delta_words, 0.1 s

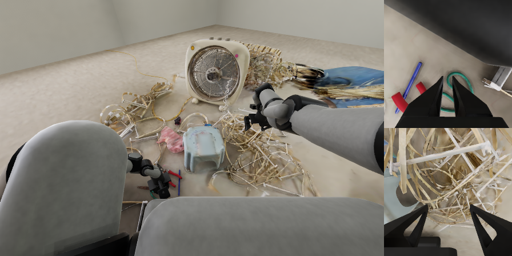R 349 549 525, 0 100 7, 100 0 2, 89. L -139 712 238, 19 92 -34, -87 0 -49, 19. Base. Camera 735, 0 72 70, 100 0 0

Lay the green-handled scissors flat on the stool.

R left 1 up 1 tipaway 0 L right 0 open 2 B500500500
